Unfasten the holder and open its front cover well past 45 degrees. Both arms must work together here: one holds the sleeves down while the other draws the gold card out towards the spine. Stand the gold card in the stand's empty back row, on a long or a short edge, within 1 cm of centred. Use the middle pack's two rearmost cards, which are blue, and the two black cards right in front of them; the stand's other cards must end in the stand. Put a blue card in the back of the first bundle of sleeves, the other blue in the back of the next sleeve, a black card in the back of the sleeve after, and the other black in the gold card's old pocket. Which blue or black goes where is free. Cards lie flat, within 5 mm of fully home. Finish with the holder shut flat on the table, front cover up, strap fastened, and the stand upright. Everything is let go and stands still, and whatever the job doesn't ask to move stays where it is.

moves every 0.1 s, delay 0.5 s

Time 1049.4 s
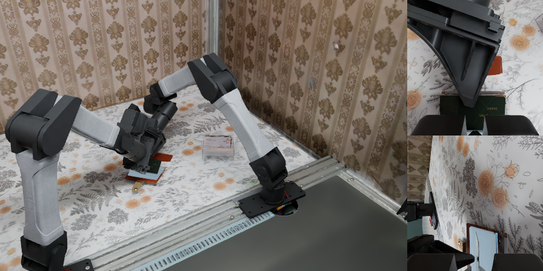C533 R458679490448549430514586550009 L457684481518573566597499475000

L498507497
L498507497
L498507497
L498507498
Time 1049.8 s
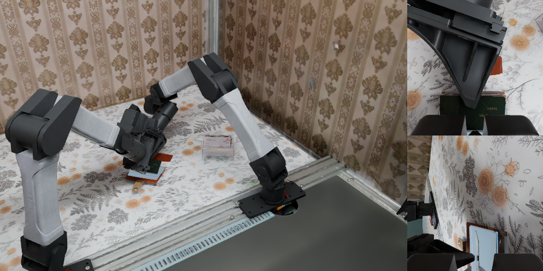C533 R458679490448549430515586550009 L457684481518573566597499475000

R500500501501500500495 L497507497
R500500501501500500495 L498507497
L498507497
L498507497
L498507497
L498507497
L498507497
L497507497
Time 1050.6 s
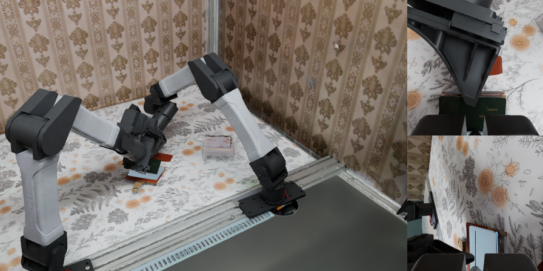C533 R458679490448549430514585550000 L457684481518573566597499475000

L497507498
L498507497
L498507497
L498507497
L498507497
L498507497
L498507497
L498507497
L498507497
L498507497
R500500501 L497507498
R501499502 L497507497
R501499504 L498507497
R500499506 L498507497
R501498507 L498507497
R500498507 L498507497
R500498510 L498507497
R500498514 L498507497
R500499517 L498507497
R501503520 L498507497
R502507520 L498507497
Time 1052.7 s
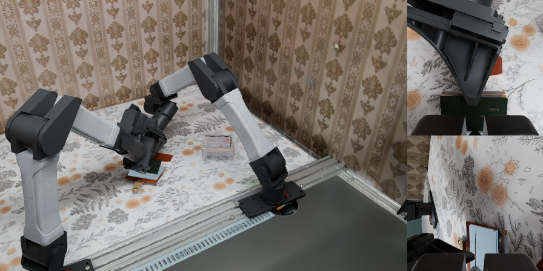C533 R459679490449550430515585550000 L457684481518573566597499475000

R503512519 L498507497
R502516515 L498507497
R503516513 L498507497
R503515514 L498507497
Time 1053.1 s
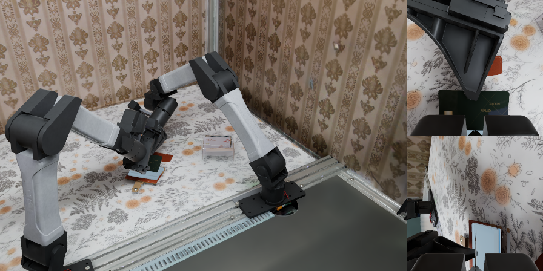C533 R459676492449551431514584552000 L457684481518573566597499475000

R503514514 L497507497
R502516514 L497507497
R502516512 L498507497
R502517511 L498507497
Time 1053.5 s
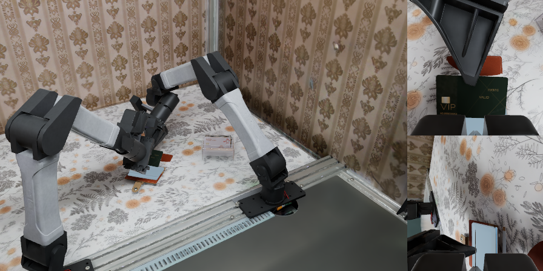C533 R460674495448551431514584552000 L457684481518573566597499475000

R503517511 L498507497
R503517511 L498507497
R503517511 L498507497
R502517510 L498507497
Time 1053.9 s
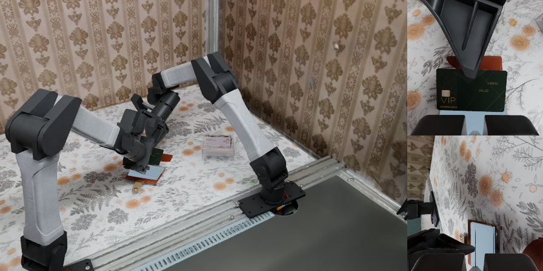C533 R460674497448551431513584552000 L457684481518573566597499475000

R502517509 L498507497
R503516508 L497507497
R503516508 L497507497
R503516508 L498507497
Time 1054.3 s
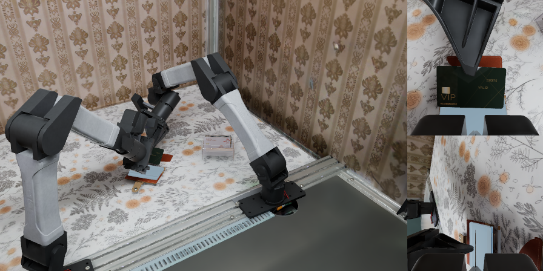C533 R460674498448551431513584552000 L457684481518573566597499475000

R502515506 L498507497
R501509503 L498507497
R500503501 L498507497
L498507497
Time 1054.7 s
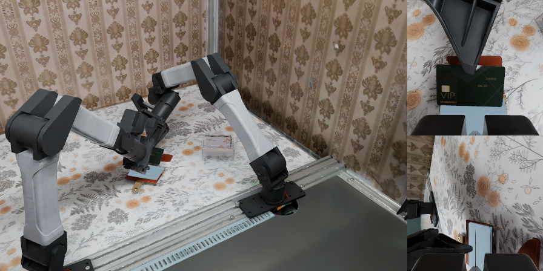C533 R460675499448550431512584552000 L457684481518573566597499475000

L498507497
L498507497
L498507497
L498507497
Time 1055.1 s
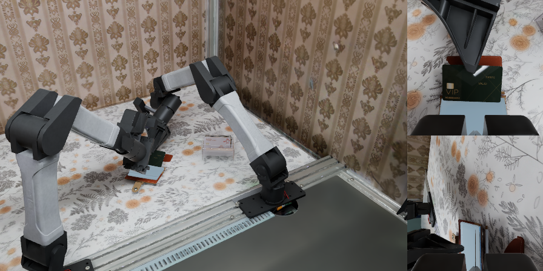C533 R461679500448550430514585551000 L457684481518573566597499475000

R500499500499499499500 L498507497
R500500500499498499500 L497507497
R500502501500497499500 L497507497
R501504500500496498500 L498507497
R501504500500497498500 L498507497
R501504500 L498507497
R501502499 L498507497
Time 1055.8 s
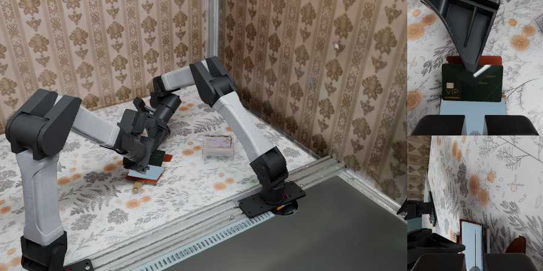C533 R461678500449550430514585550000 L457684481518573566597499475000

R501502498 L498507497
R501502498 L498507497
R500501498 L498507497
L498507497
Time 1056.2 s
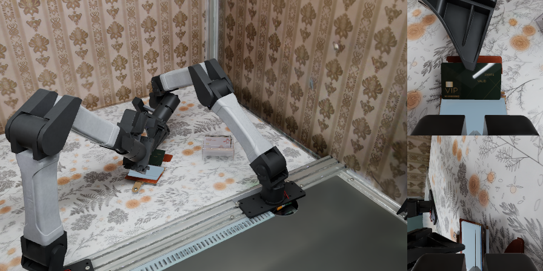C533 R461678501450549428514586550000 L457684481518573566597499475000

L497507497
L498507497
L498507497
L498507497
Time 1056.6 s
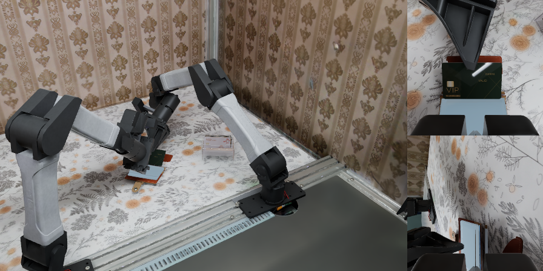C533 R461678501451550428514585550000 L457684481518573566597499475000

L498507497
L498507497
R500500499 L497507497
R500501499 L497507497
R500501498 L498507497
R500501498 L498507497
R500502498 L498507497
R500503498 L498507497
R500503498 L498507497
R500503498 L498507497
R500503497 L498507497
R500503497 L498507497
R501502497 L498507497
R501500497 L498507497
R500499498 L497507497
R500499498 L497507497
R499499499 L498507497
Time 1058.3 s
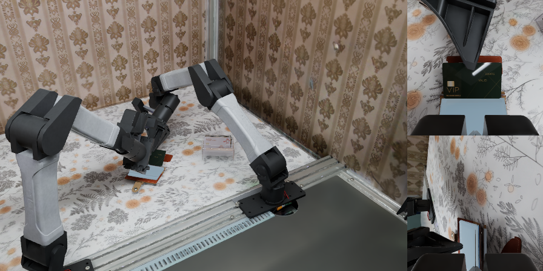C533 R461679501452550429514585551000 L457684481518573566597499475000

R499498499 L498507497
R499498499 L498507497
R499498499 L498507497
R499498499 L498507497
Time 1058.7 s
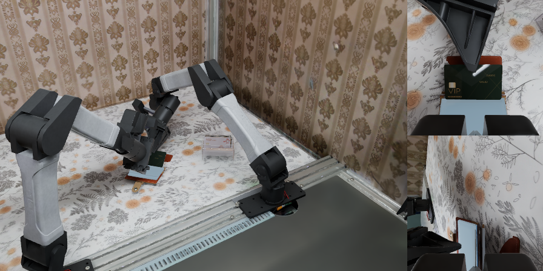C533 R462680501452550428514585550000 L457684481518573566597499475000

R499498500 L498507497
L498507497
L498507497
L498507497
R500498501 L497507497
R500498502 L497507497
R500498501 L498507497
R500499502 L498507497
R500500502 L498507497
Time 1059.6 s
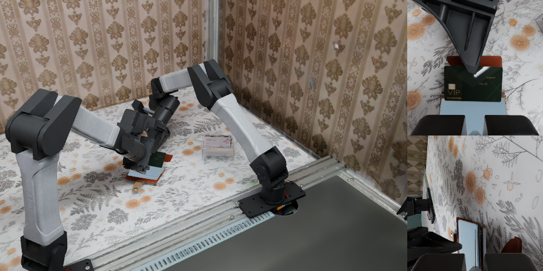C533 R461680500452550428514585550000 L457684481518573566597499475000

R500501502 L498507497
R500501502 L498507497
R501502502 L498507497
R501503503 L498507497
R501503503 L498507497
R501504503 L497507497
R501505503 L497507498
R501505503 L498507497
R501506503 L498507497
R501507503 L498507497
R501507503 L498507497
R501507503 L498507497
R501506503 L498507497
R501507503 L498507497
R500506502 L498507497
R500506502 L498507497
R500506502 L498507497
R501505502 L498507497
R501504502 L498507497
R501503501 L498507497
R501502501 L498507497
R502501501 L498507497
R502501501 L498507497
R502501501 L497507497
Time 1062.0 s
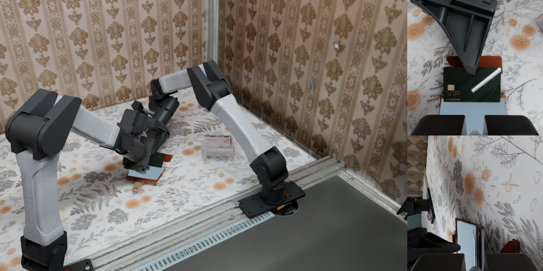C533 R461681501452550428514586550000 L457684481518573566597499475000

R501501501 L497507497
L498507497
L498507497
L498507497
L498507497
L498507497
L498507497
R501502501 L498507497
R501502501 L498507497
R501503501 L498507497
R501503501 L498507497
R501503501 L498507497
R501503501 L498507497
R501503501 L497507497
R500503501 L497507497
R500504501 L498507497
R500504501 L498507497
R500504501 L498507497
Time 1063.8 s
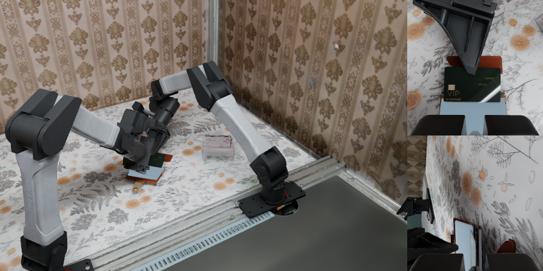C533 R461682501452549428514586549001 L457684481518573566597499475000

R500505501 L498507497
R500505501 L498507497
R500505501 L498507497
R500504501 L498507497
R500504501 L498507497
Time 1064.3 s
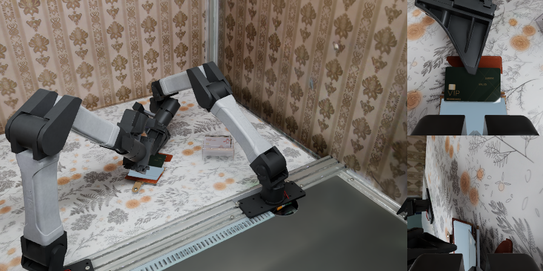C533 R461682501452549428515586549002 L457684481518573566597499475000

R499503501 L498507497
R499503501 L498507497
R499502500 L498507497
L498507497
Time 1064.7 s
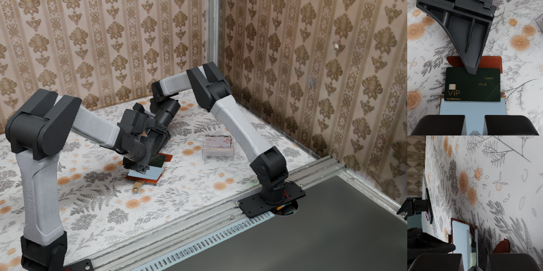C533 R462683501452549428515586549002 L457684481518573566597499475000

L498507497
L498507497
L498507497
L497507497
L497507497
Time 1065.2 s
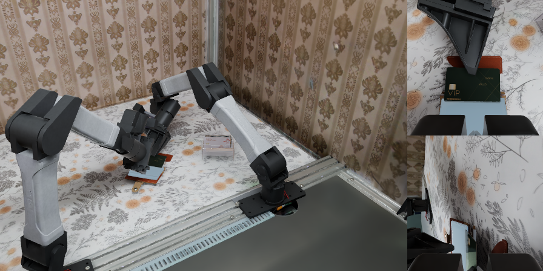C533 R462684502452549428514586549003 L457684481518573566597499475000

L498507497
L498507497
R500501499 L498507497
R500502498 L498507497
R500502498 L498507497
R501503497 L498507497
R501502496499500499508 L498507497
R501502495 L498507497
R501501494 L498507497
R502501494 L498507497
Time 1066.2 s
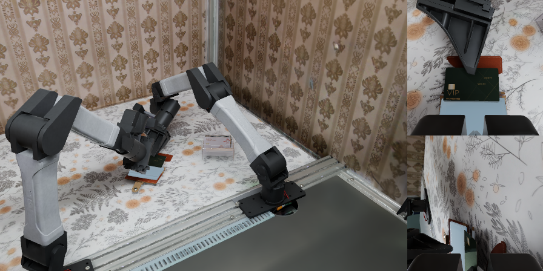C533 R461684502451550428514586550003 L457684481518573566597499475000

R502500494 L498507497
R502500492 L498507497
R501500492 L498507497
R501499491 L498507497
